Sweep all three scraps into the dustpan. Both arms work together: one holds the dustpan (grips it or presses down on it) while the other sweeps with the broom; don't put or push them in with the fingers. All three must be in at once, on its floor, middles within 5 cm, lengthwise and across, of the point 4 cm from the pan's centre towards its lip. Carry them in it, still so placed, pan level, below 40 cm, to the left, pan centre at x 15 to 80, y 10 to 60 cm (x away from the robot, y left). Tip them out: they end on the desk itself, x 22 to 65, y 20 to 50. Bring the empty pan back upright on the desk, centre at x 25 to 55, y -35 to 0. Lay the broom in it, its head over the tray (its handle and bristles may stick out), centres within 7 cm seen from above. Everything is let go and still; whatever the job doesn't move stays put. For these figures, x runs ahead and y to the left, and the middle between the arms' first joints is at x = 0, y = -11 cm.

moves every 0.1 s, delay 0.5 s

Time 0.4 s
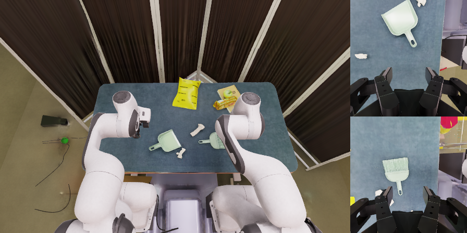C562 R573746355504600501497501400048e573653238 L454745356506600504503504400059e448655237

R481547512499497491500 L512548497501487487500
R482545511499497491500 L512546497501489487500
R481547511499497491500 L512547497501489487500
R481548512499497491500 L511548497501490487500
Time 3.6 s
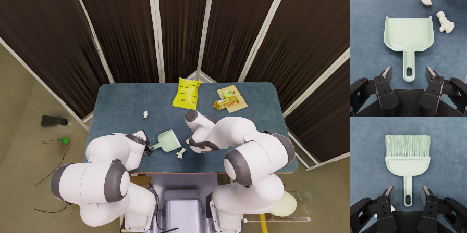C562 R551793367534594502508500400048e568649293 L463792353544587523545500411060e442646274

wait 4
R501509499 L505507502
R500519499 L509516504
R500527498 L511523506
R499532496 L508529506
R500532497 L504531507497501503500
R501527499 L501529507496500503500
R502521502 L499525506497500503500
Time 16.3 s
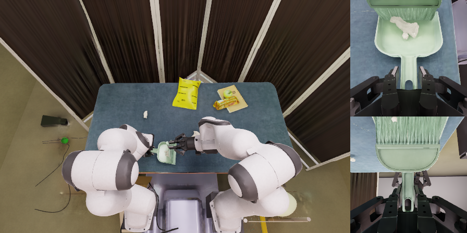C562 R494772348409540507492499400020e569647281 L466798348535594500493502400035e448646283

R536480512501492495490 L499505496
R545488520500492497490 L500501496
R547491523499492498490 L500498497
R546494524499492499490 L504493500501498500490
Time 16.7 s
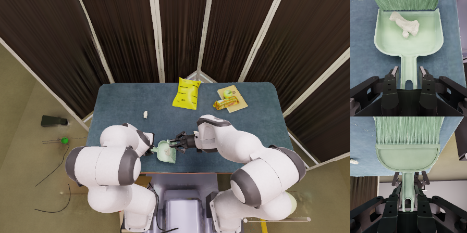C562 R496767350412548505494499400020e571646276 L465801350533594498492501400035e450647288

R543497524498491498490 L507488502500495501490
R541500524498491498490 L510484504500493501490
R540501525498490497490 L517482508500489502490
R541501525498489497490 L522481512501486503490
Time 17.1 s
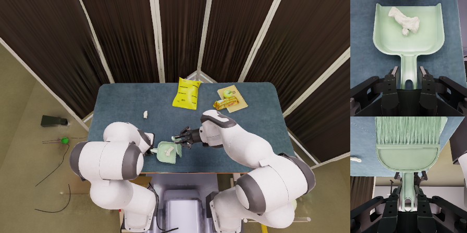C562 R507763354413550500501501400020e574646274 L465802349532595497492499400035e451647290

R541501525498489497490 L525480514502484504490
R541500525498489497490 L527480514502484504490
R538501523499490497490 L525481512501485503490
R534501519499490498490 L521482511501487502490
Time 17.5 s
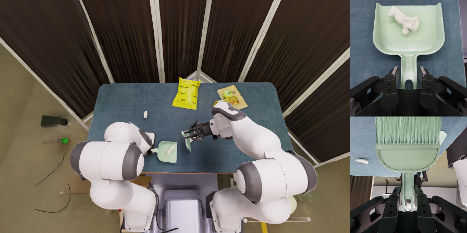C562 R520762362414551494508501400020e575646280 L467802350531595497496498400035e452647290

R528501515499491498490 L516483510501489502490
R522500510499492498490 L511485508502491502490
R519499508500493498490 L508486506502492501490
R516498505500494497490 L507487505501493501490
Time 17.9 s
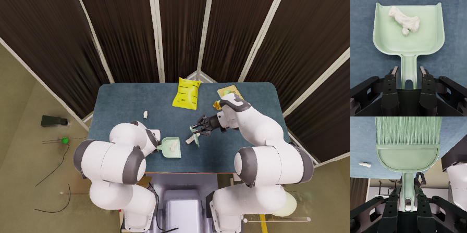C562 R532762369415552487516500401020e576648289 L474800354526597501511498401035e454647289

R515497503500495497490 L506487504501494501490
R514497502499495497490 L505487504501495501490
R513497502499495498490 L505488504502495501490
R513497502499495498490 L504488504502495500490
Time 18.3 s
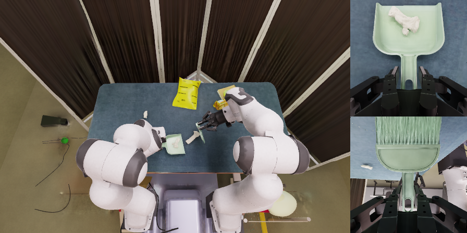C562 R538763374416552482521500402020e577650296 L478798356524597503519499402035e455647289

R514498502500495498490 L504488504501495501490
R512498500500496498490 L503489503501496500490
R509497499500496498490 L503489503501497500490
R507497497499496498490 L501490502
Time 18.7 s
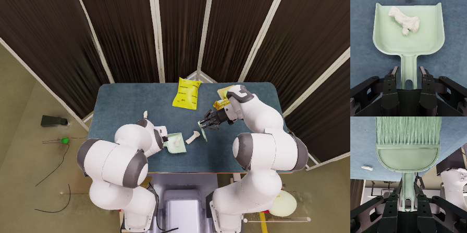C562 R541763376417552480523500403020e577651299 L480798357523597504523499403035e455647288

R505497496499496497490 L501490501
R505497496499497497490 L501490501
R505497496499497497490 L501490501
R504496497 L501490501
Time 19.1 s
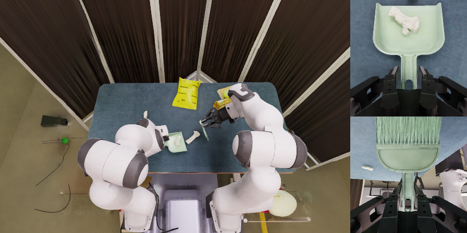C562 R543763377417552480524501403020e578652301 L481798358522597504525499403035e456647288

R503496498 L500491500
R502496499 L499493499
R501497499 L498496496
R500498499 L498500494
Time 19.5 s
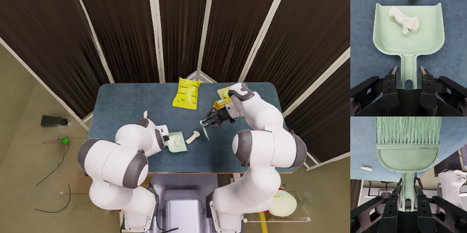C562 R544763377418553478526500404020e578652301 L481797358522597504525499403035e455647288

R499498499 L498501494
R499498499 L498502496
R499498499
R499498499
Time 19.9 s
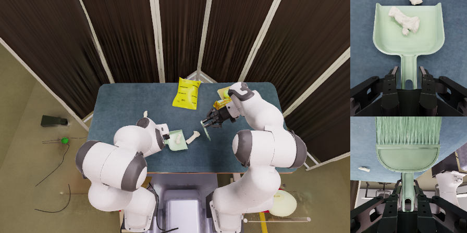C562 R545763377419554476528499404020e578652301 L482795359522597507527500404035e455647286

R499498499
R499498499
R499498499
R499499498
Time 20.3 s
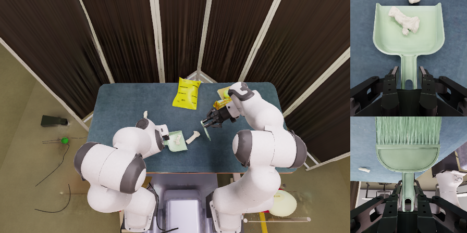C562 R545763377419554476527499404020e578652301 L481795358522597506527500404035e454647285

R499499498 L501500502
R499500498 L501500502
R499501498 L501500502
R499501498 L501500502
R499501498 L501500502
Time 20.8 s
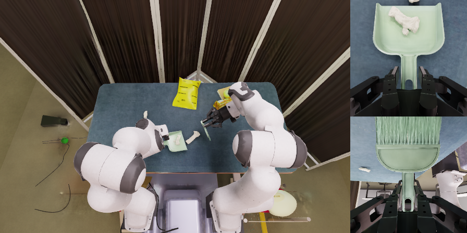C562 R545762377419554476527499404020e578652301 L481795358522597506527499404035e454647285

hold
hold
hold
hold
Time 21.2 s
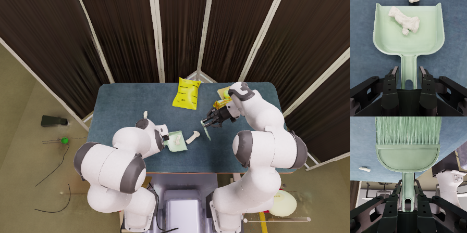C562 R545762377419554476527499404020e578652300 L481795358522597506527499404035e454647285

hold
hold
hold
L501505500500500503490
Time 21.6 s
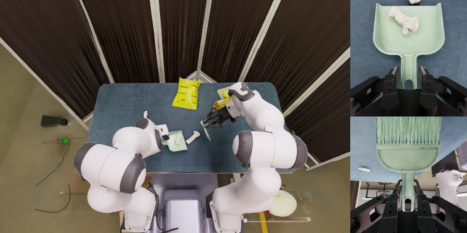C562 R545762376419554476527499404020e578652300 L481795358522597506527499404035e454647285

L501508500499500505490
R500511501500500502490 L501513500499499504490
R500520501499500505490 L501518500499498503490
R500530501499500507490 L501518500499498503490
R500538504499501509490 L501517502500498502490
R488535503499501511490 L502515503
R476530501498501511490 L503512504
R463519498498501511490 L503511503
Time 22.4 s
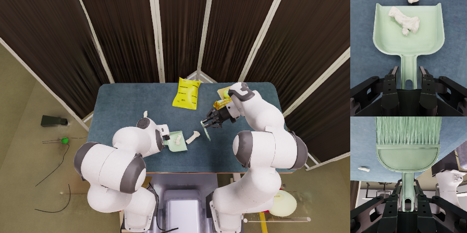C562 R545762376419553476527498404020e578652301 L481795358521598505525499403035e454647286

R455510496499501510490 L503511503
R452505495500501509490 L502511503
R452503494500501508490 L502511503
R452504493500501508490 L502512503
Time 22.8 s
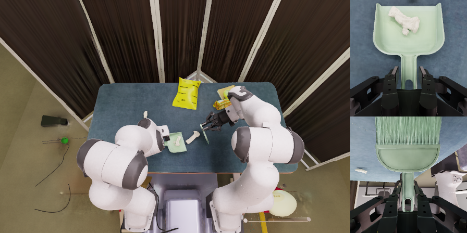C562 R543771374416549475528498404020e577654306 L481798357520598504525499403035e455647288

R452504492500502507490 L502512503
R457504494501502507490 L502513502
R461503495501502507490 L502513502
R466501497501502507490 L502512502
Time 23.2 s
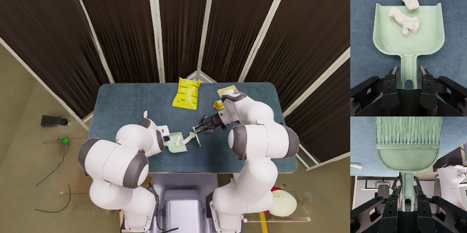C562 R528772370413540473528497404020e575655309 L481798358520598504525499403035e456647289

R469501498501503507490 L502511502
R479502501501503505490 L502511502
R487503504501503504490 L503510502
R498495507502502500490 L503509502
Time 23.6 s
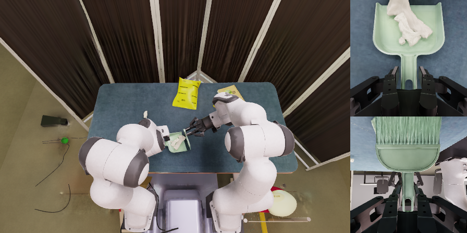C562 R516772367411536472529497404020e572655309 L481799358520598504525499403035e456648290

R506486509503502497490 L503506502
R505477508504502494490 L503503502
R503469505504502492490
R502459502503501494490 L492489505
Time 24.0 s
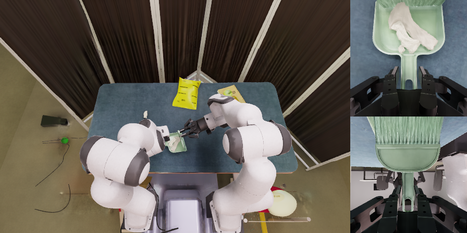C562 R510771365410533472529498404020e571655308 L481800358520598505526500403035e457648291

R500454499502501496490 L482479509501501499490
R498451499 L470475515501503498490
R496451500 L461471519500502496490
R495451501 L457468520500503495490
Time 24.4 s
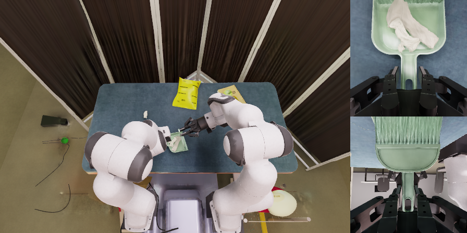C562 R511766367411538474527499404020e572653302 L482802359519598505526500404035e458649294

R485461509499502500490 L456471521500504496490
R476470517499503500490 L456475522500505497490
R468478525499504500490 L458480521500506498490
R461487533500506500490 L459484521500506499490
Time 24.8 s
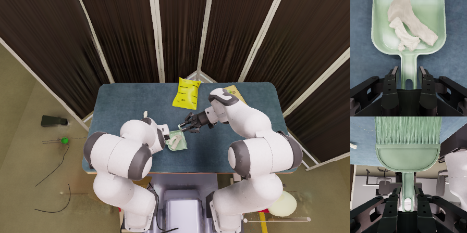C562 R511752368412541476526500403020e573649292 L476799364519598505524500403035e456649294

R456493538500507501490 L458487522499506500490
R455498540499507501490 L457491523498506501490
R454502542498507502490 L455495525497507501490
R454505545498507502490 L454497526497507501490
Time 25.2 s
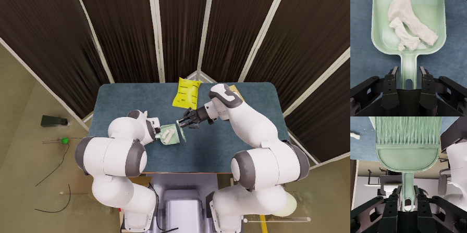C562 R507743370412543478525500403020e573647286 L465795372522597506521501402035e452648294

R454507547498507502490 L453498526497507501490
R453507547498507502490 L453498525497506502490
R453507547498507503490 L453497525497506502490
R452506547498507503490 L453496524497506502490
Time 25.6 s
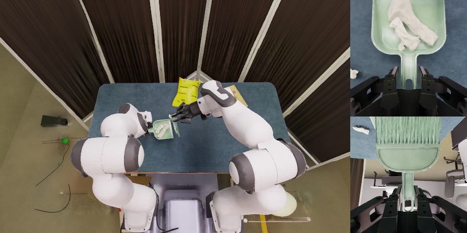C562 R496740377412545484518501402020e570648287 L455791381523597506516502401035e450649296

R452507547498507503490 L453495524497506501490
R452507547498507502490 L452494524497506501490
R452507546498508502490 L451494524497506501490
R452507546498508502490 L451494524497506502490
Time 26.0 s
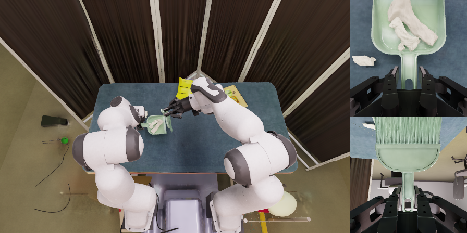C562 R485740387412546490512501401020e567650294 L444791390523597505511503401035e449652304

R451507546498508503490 L450494524496506502490
R451508546498507503490 L450493524496506502490
R453514545498507503490 L449493524496506502490
R454520545498507503490 L448492524497506502490
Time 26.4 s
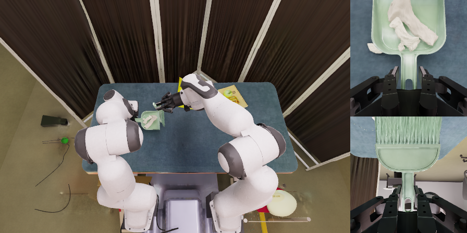C562 R472740398412547496505501400020e562653302 L432791401523597504505503400035e447656312

R455525543498507502490 L448492523497506502490
R464536535498505502490 L452493520497506506490
R473542527498504503490 L457494515496505510490
R482544521498503503490 L464494511496504512490
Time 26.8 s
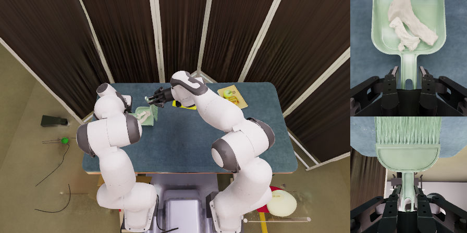C562 R462739406412547501499501400020e558657308 L423790410523597503501503400035e445660319

R488541518499502503490 L470493507496503511490
R490533515501502503490 L474491503497500510490
R490526514501501503490 L478495499497499508490
R491522512501501503490 L480498495497497506490
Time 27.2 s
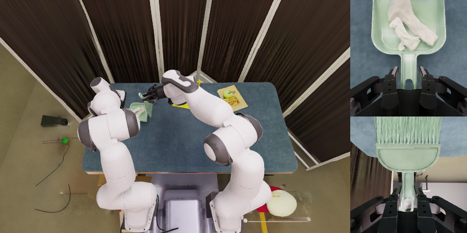C562 R453745414412548505494500400020e553663315 L412791419520598502495503400035e442665326

R491520511501501503490 L482500493497497505490
R491520511501501503490 L482500492497497505490
R492521510501501503490 L482500493498497505490
R492521510501501503490 L483499493498497504490
